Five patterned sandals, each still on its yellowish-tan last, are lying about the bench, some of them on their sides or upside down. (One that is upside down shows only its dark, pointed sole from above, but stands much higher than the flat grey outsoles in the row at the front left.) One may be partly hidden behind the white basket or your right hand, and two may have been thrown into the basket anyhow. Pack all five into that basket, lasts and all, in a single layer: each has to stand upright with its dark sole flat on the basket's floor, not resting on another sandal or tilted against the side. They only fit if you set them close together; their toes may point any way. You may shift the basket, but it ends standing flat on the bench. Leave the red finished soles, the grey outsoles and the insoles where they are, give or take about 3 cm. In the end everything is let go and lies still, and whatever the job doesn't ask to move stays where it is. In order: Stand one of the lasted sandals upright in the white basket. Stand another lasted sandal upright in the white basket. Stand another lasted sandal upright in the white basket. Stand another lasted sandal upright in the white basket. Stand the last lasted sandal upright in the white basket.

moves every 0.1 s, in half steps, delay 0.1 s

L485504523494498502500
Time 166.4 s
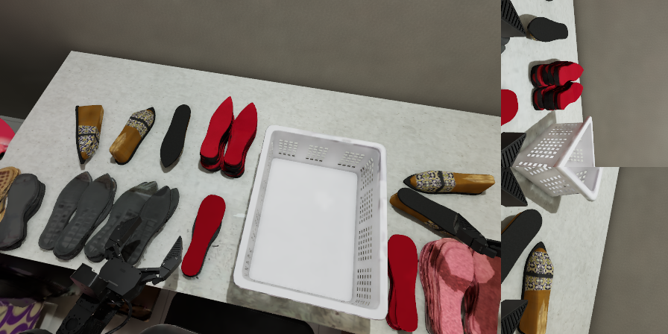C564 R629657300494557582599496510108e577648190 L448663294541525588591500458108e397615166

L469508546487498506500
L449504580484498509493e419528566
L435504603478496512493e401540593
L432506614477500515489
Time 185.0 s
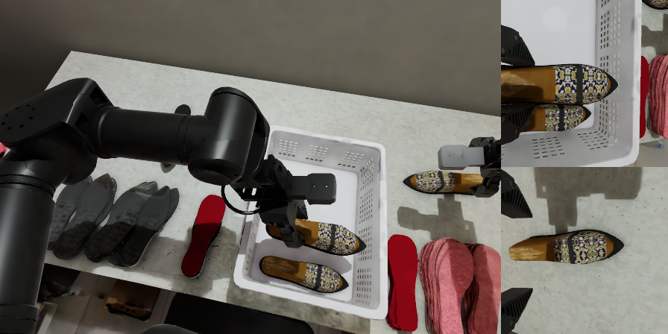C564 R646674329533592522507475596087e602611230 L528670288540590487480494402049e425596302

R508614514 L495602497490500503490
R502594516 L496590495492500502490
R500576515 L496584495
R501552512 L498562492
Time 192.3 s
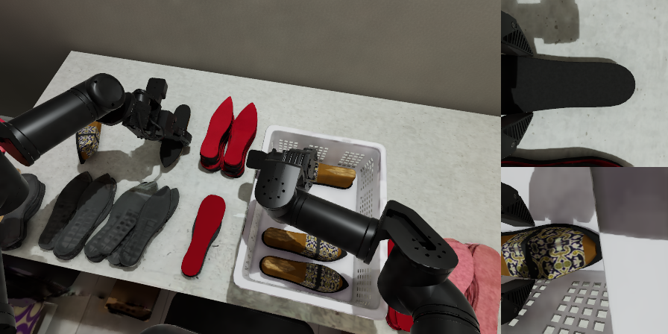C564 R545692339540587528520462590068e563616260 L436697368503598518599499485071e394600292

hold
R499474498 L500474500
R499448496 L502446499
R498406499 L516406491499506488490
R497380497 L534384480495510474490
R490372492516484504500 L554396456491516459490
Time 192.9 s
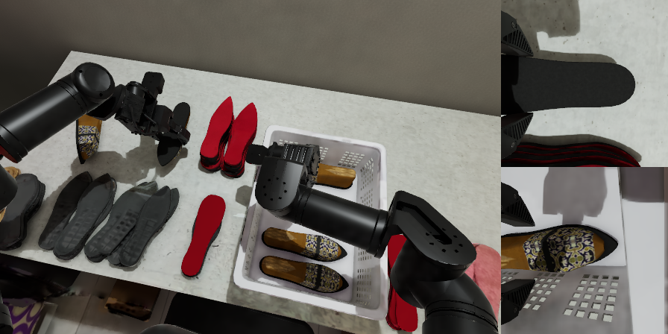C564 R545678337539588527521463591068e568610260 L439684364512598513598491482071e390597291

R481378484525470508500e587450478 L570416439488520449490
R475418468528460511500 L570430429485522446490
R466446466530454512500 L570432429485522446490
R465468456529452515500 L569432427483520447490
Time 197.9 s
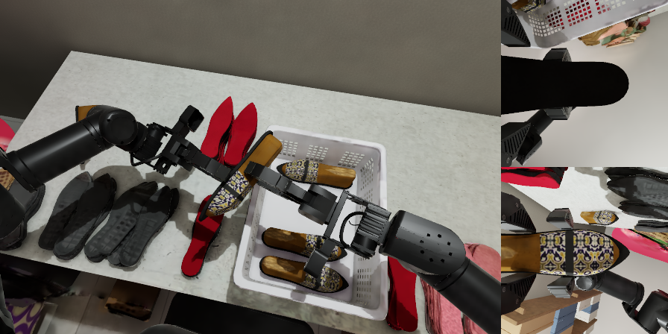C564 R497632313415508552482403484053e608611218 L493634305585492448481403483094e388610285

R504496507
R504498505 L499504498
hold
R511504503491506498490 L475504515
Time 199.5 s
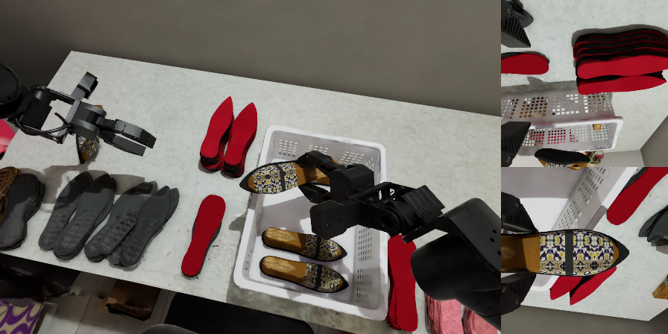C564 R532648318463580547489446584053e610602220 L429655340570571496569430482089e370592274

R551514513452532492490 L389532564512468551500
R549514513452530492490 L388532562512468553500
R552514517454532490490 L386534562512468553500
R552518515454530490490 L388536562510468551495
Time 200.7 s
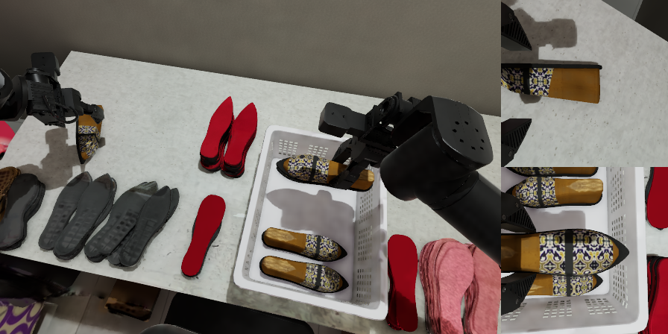C564 R550654321482598504523501597053e598595244 L368674373470591528593522530084e371595275

Re502486501 L497504503
R504498501 L503498503
hold
hold
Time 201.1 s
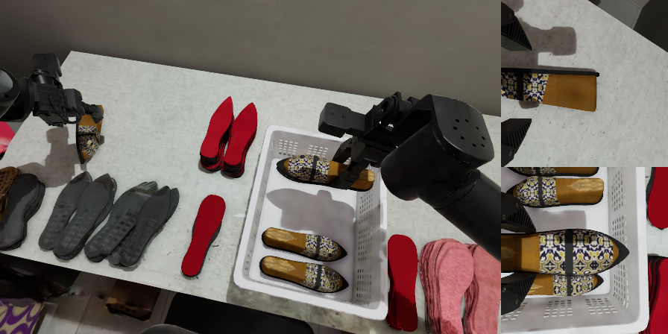C564 R550655321483598503522500597053e598594244 L367675373468590528592523531084e372596276

L504498501
hold
hold
hold
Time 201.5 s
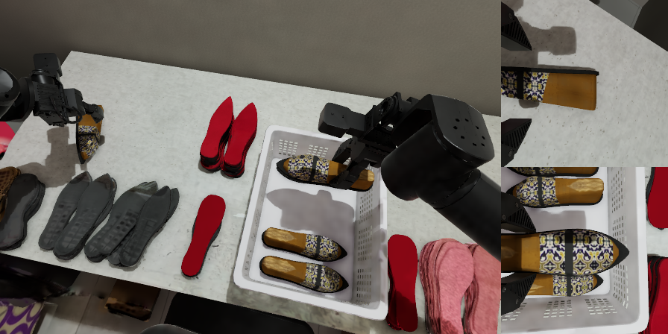C564 R550655321483598503522500597053e598595244 L368675373468591528592523531084e372596276

hold
R499530498503498497490 L496512501
R499560498505498495490 L494526500502500499500
R497594490502498493490 L490546494502502501500
R496608493504498491490 L489560491
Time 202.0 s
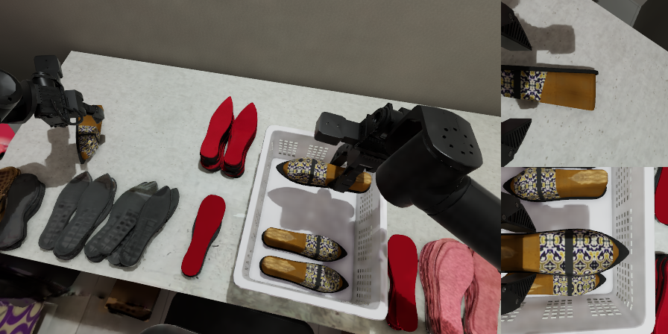C564 R551664322486599507522496597053e598599243 L367679374468590530592522531084e372597276

R493608489504496493490 L487566489
R491604490 L487566491
R496592493502498499490 L487556491
R498584492 L490546492
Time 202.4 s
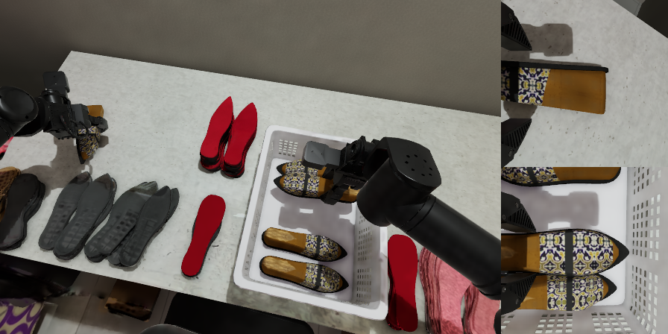C564 R550684321489599510520492598053e597607241 L365691372468590530593522531084e373600276

R496564493 L493534496
R496548495e488532493 L495528495
R496524499500500500514e491522496 L495516497500500500460
R493512498500500500509 L497510497500500500460
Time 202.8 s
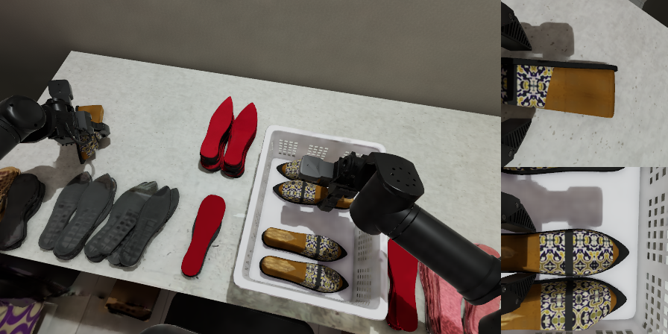C564 R551694320489599510520492598054e595612240 L364695372468590530592522531077e374602276

R494502502500500500507 L499504498500500500460
R496502499 L499504498500500500460
L499504496498500501460
L499504496498500501460
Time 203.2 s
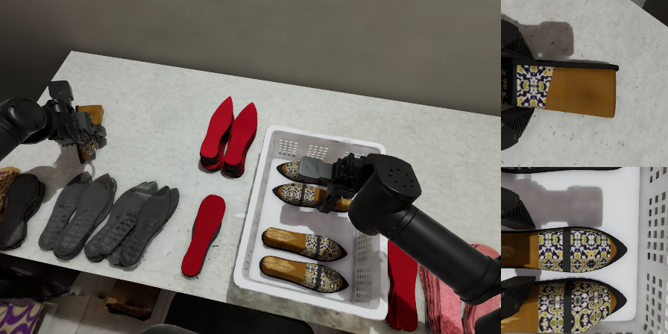C564 R550694320489599510520492598061e595613240 L364695372468590530593522531058e374602276

L497504497498500501460
L498504499
L499504498
L498502499
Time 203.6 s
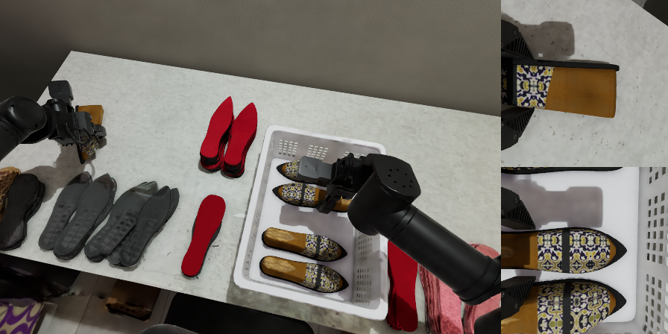C564 R550694320489599510520492598061e595613240 L364696372469590530593522531058e373602276

L497502497
R500472500 L499476496
R500442500 L499450498
R500398508504498501500 L525416499503510495490
R500372508 L552398502505518486490
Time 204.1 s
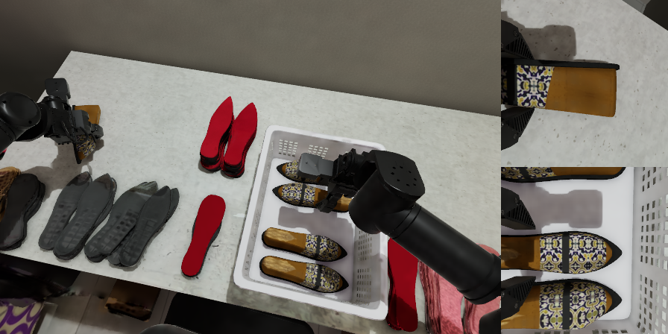C564 R549681319489599509520493598061e596608240 L366686370471591530594521526056e371598273

R469372523518484503500 L593420493504530476490
R436386538531470508500 L621446488504538470490
R414424540538460510506 L635462478504542470490
R406448544542458511506e502526485 L632460481504542470490
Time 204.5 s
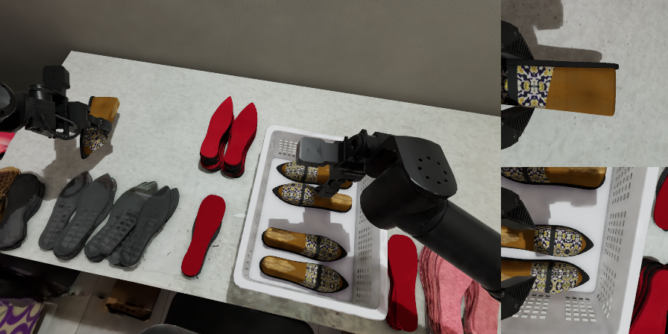C564 R538662326481595525502475597062e598605240 L387677366495594535600504504056e367594270

R403464539541456512508e498534484 L631458479504542468490
R398468536541454514505 L631458479504542468490
R399466540541456514506 L627458480504542470490
R403466541541456512500 L631458479502542470490e510514514
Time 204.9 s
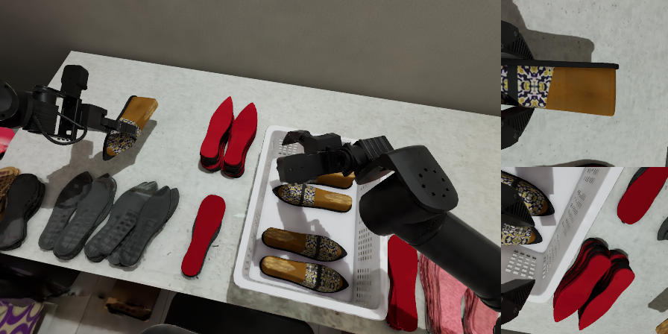C564 R517654334462582543476446581069e597609239 L413671361526591532595482474056e366594269

R401464542541456512506 L637458477502542468490e516522521
R403468541541456512500 L637460477503542466490
R407470540538458510505 L632462476504542468490
R414472540536460509500e450514543 L634460476502542468490
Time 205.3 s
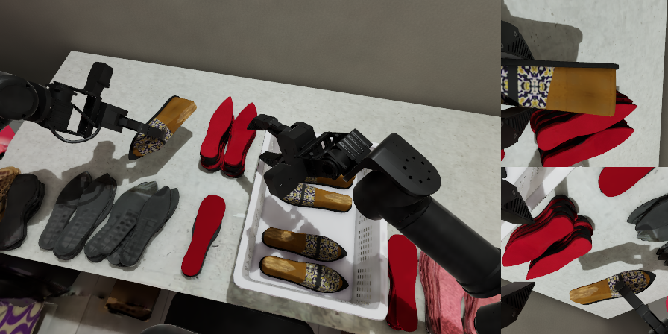C564 R494646343438561549458421546076e591611244 L443664355557580518573460445056e371597274

R434476533527470507500e454512537 L630460477502540468490
R454484523519480507500 L621464479502538470490
R481490514509492504500 L588472486502528479490
R496496507 L562476491502518485490
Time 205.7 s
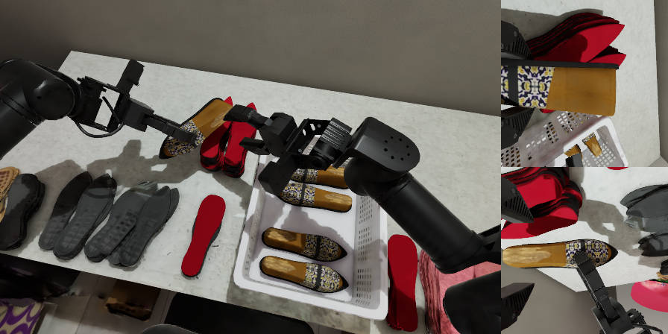C564 R486643347430554547457416531077e586612249 L463659350572569503551450430056e376601279

L527484501502508493490
L513490503e507512502
L504492505e502510499
L506490500
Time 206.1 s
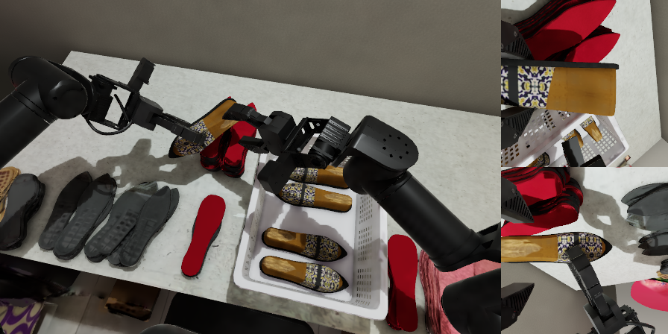C564 R486643347430554548456416531077e585612249 L466659350573568502548450428056e378602281

L503490503
L503490503
L502492501
L502494501
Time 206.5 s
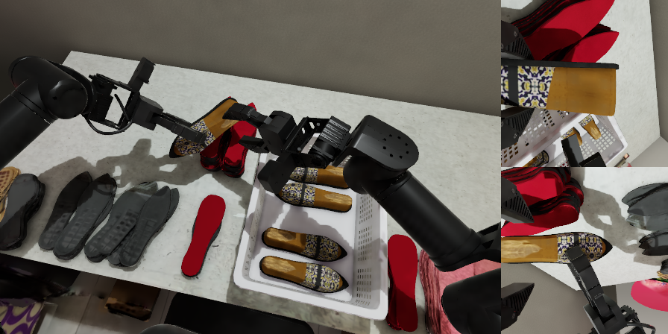C564 R486643347430554548456416531077e585612250 L466658350574568502548449428056e379602281

hold
hold
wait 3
R482516511499498498500
R465532524501496496500
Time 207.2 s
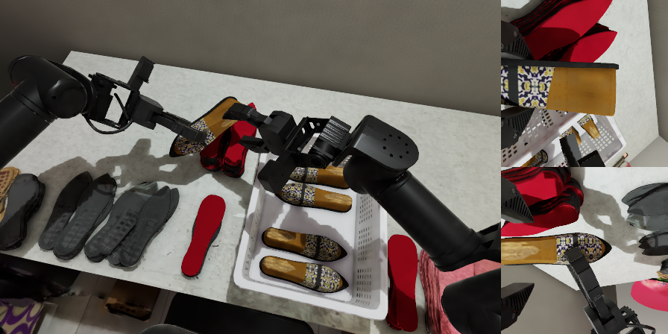C564 R485644348430554547456416531077e583612251 L466657350574567502548449428056e379602281

R453542532
R453542534
R458536528
R465528524
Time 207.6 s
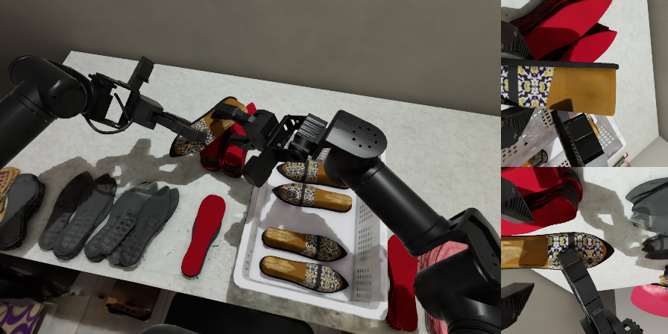C564 R476652354430555546455416530077e575613256 L466657350574567502548449428056e378602281

R483514515500498500460
R495506505499498498460
R503500503499502498460
R498498501500500500460
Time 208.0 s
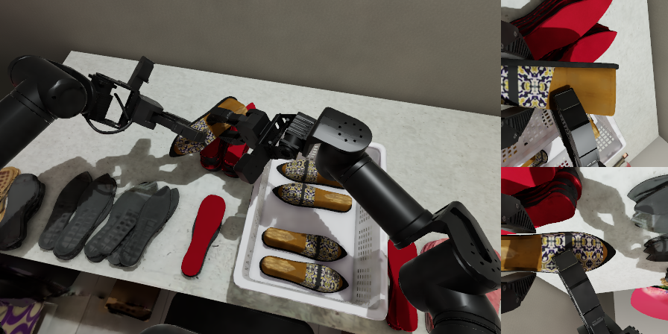C564 R474654356431555546454417530051e570613259 L466657350574567502548450428056e378602281

R498498501501500502460
R500500500501500502460
hold
hold
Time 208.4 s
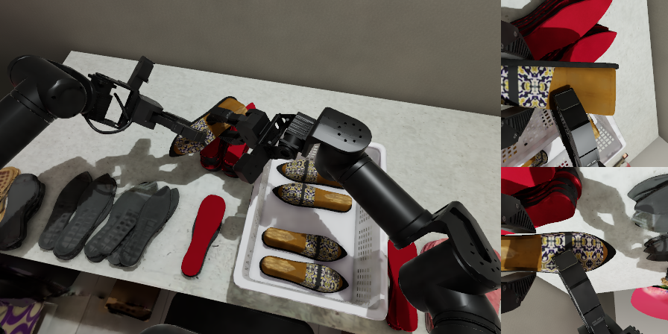C564 R474654356430555546454417530051e570613258 L466657350574568502548450428056e378602281

hold
L500502500499500498524
L500502500499500498524
L500502500500500500521
L496504501501498502510
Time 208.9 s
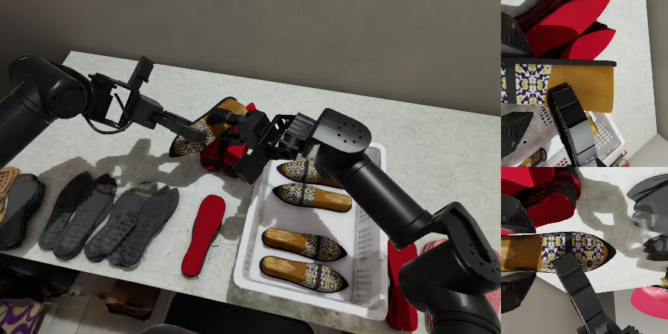C564 R474654356430555546454416530051e570613258 L466657350575567502547449428076e378603281

L496504501
hold
L496500501
hold
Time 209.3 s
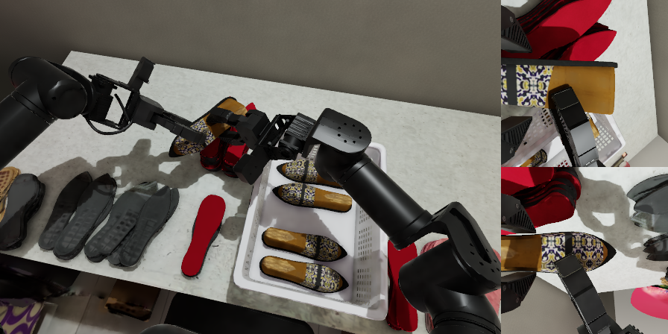C564 R474654356430555546454416530051e570613258 L466657350574567502548449428079e378602280

L484486500
L469472500
R521492486491508498490 L443450503
R542486470482516497490 L428436503
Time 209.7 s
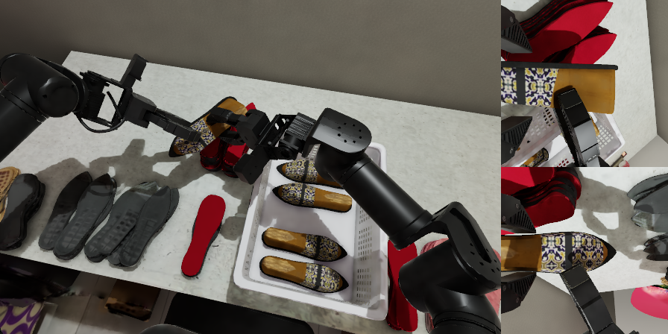C564 R477653354433558546454418536051e575614255 L458651350574567502548449429079e375599278

R568476446472526497490 L419442508500500500519
R586472429464532497490 L420454511500500500519
R598472419460534498490 L437474511501498502525
R600476419458536499490 L455484508501498502516
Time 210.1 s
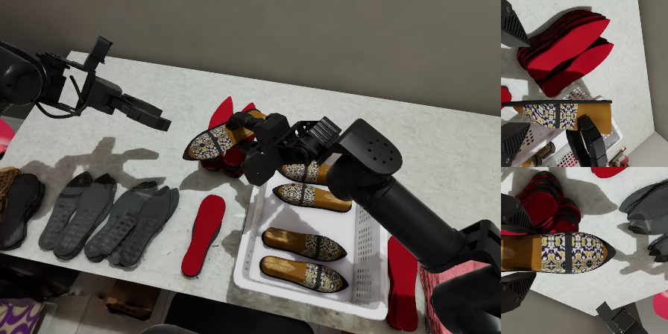C564 R492649343444570545463431562051e586614248 L445643352574567502548450428098e372595276

R603482416458538497490 L478494504500500500509
R603486416457538495490e544496455 L490500503
R604492418457536495490e536494459
R602496418456538498490
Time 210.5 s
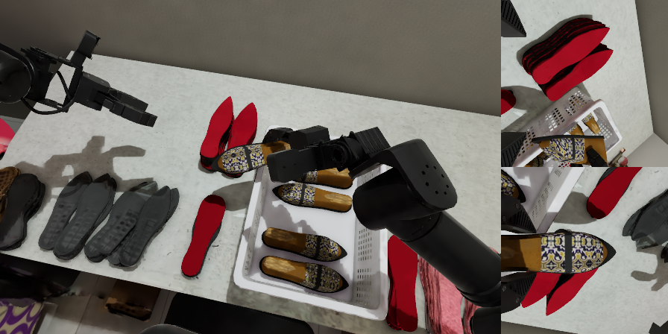C564 R517647324459585532485460590051e597611238 L442642352574567502548450428108e371594275

R604504420458538497490
R604506420458538497490
R602512424459536495490
R595514430464534495490
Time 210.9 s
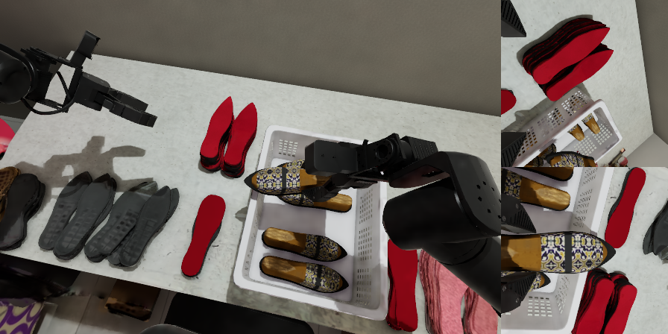C564 R538649308467593515510488599051e603607232 L442642352574567502548449428108e371594275

R569514448472524497490
R550512462479518498490
R524506481489508499490
R508504492
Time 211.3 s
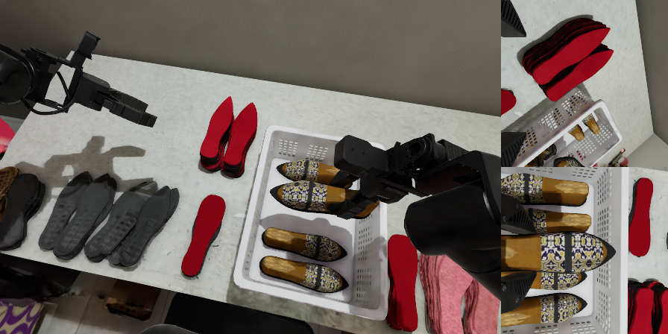C564 R546650303470595507521499598051e606605229 L442642352574567502548449428108e371594275

R499504496
R499504496
R499504496
R499504496
R499502496
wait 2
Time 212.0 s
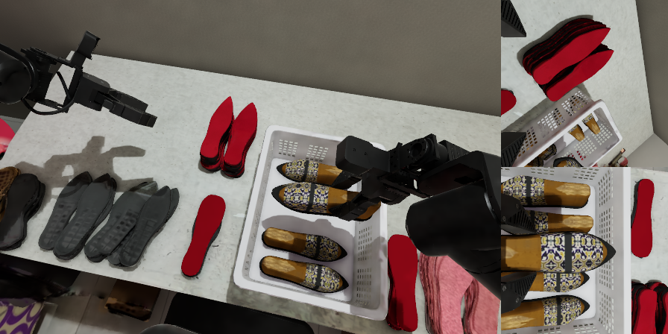C564 R546650302470595507521500598051e606605228 L442642352574567502548449428108e371594275

hold
R500524500
R498546501
R499574498498502499490
R498590501
R495594497498500499490
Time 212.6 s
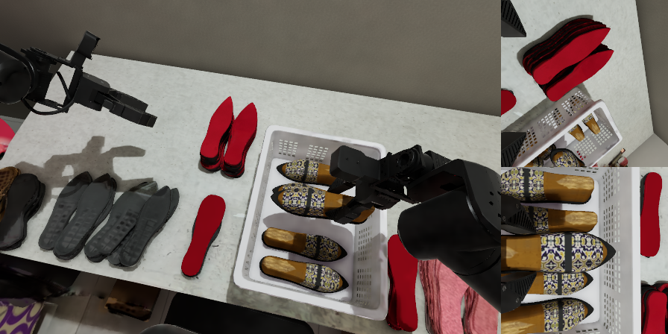C564 R546663303470595507521500598051e605609226 L442642352574567502548449428108e371594275

R497590497
R498584499
R498582499
R498570499
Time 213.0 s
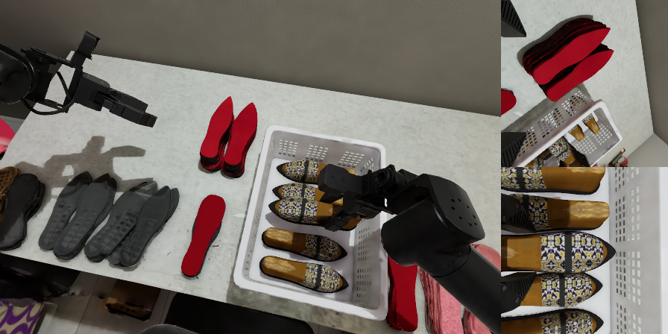C564 R545680303471595506521500598051e603616224 L442642352574567502548449428108e371594275

R499562496
R500546500
R500536500
R499518502501500498514
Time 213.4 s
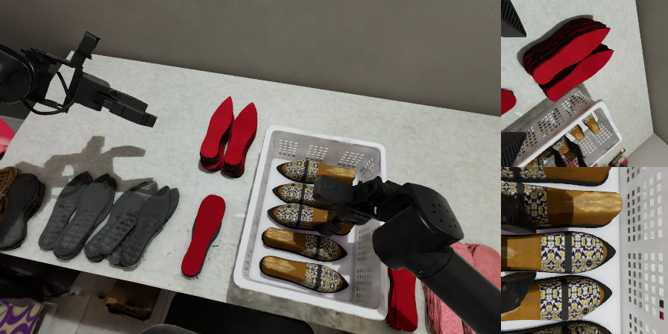C564 R546690302471595506521501598051e602619222 L442642352574567502548449428108e371594275

R498508501499500498509
R497500503500498500507
hold
hold
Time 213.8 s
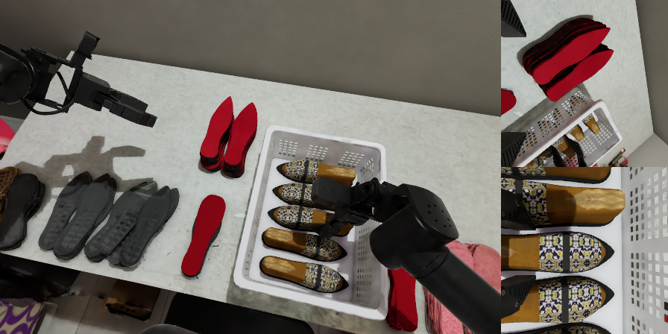C564 R545690302471596506521501598059e601620223 L442642352574567502548449428108e371594275

hold
hold
R500478500
R500454500
R501416504
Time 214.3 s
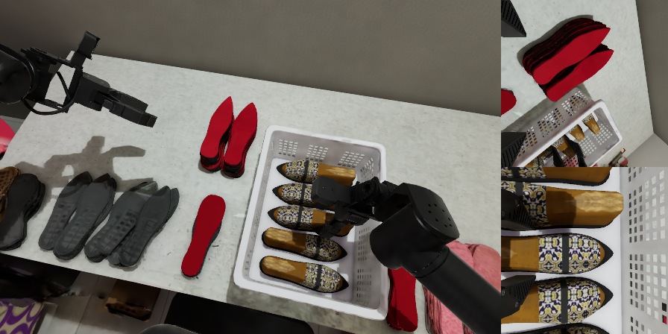C564 R545685301471596504521502598059e602617224 L442642352574567502548449428108e371594275

R504394505
R510378508504500501507
R518374503505500503507
R529384500505502505536
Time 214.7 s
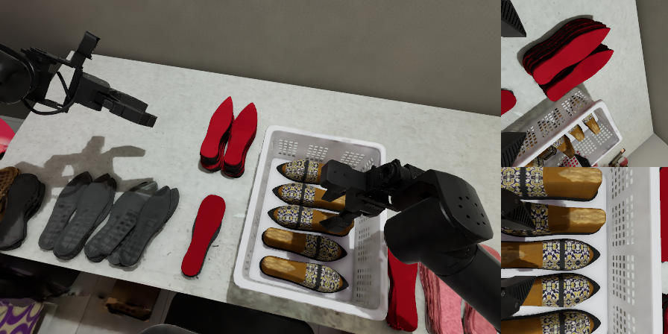C564 R546665301470595505520502598063e605611225 L442642352574567502548449428108e371594275

R535394499505502505532
R532424497504502505537
R525446501503500503522
R514476498501500502512
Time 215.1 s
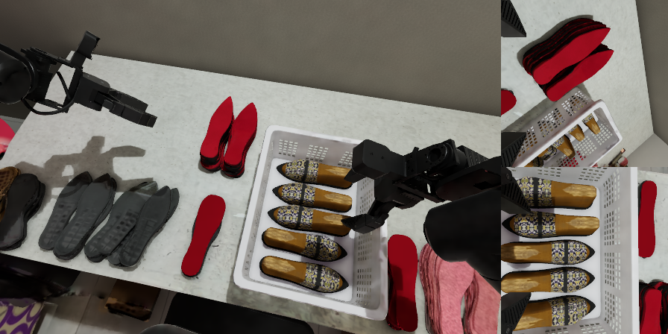C564 R552649301467594507521500598106e609604223 L442642352574567502548449428108e371594275

R507490502
hold
hold
hold
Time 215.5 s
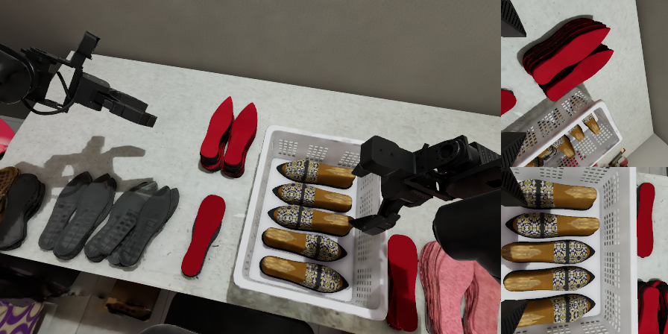C564 R552648301467594507521500598108e609603222 L442642352574567502548449428108e371594275

hold
hold
hold
hold
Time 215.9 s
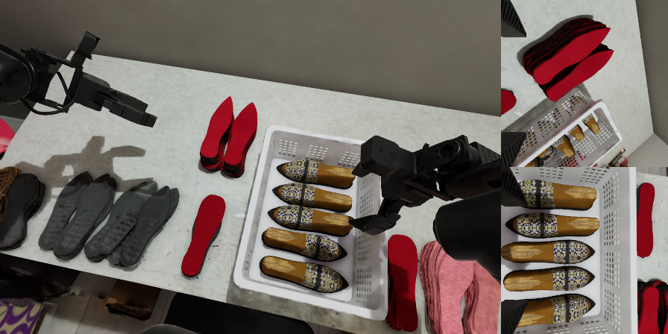C564 R553648301466594507521500598108e609603222 L442642352574567502548449428108e371594275

hold
hold
hold
hold
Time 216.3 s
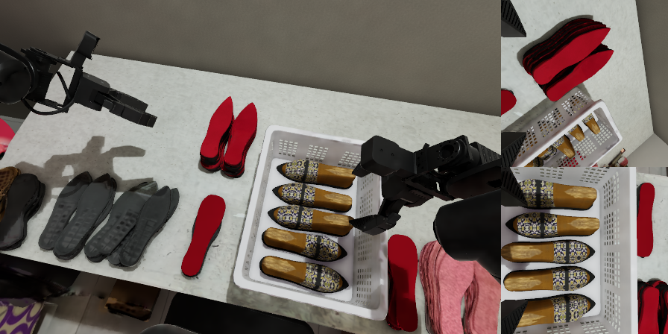C564 R553648301466594507521500598108e609603222 L442642352574567502548449428108e371594275

hold
hold
hold
hold
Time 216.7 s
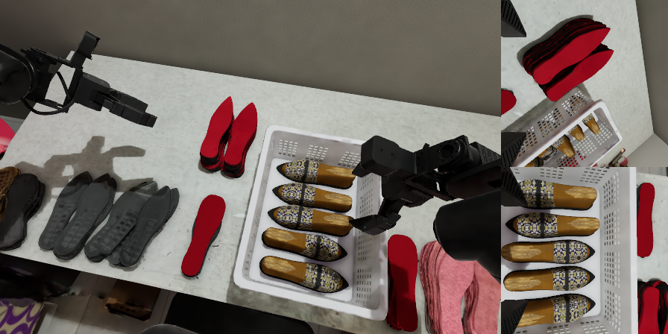C564 R553648301466594507521500598108e609603222 L442642352574567502548449428108e371594275

done
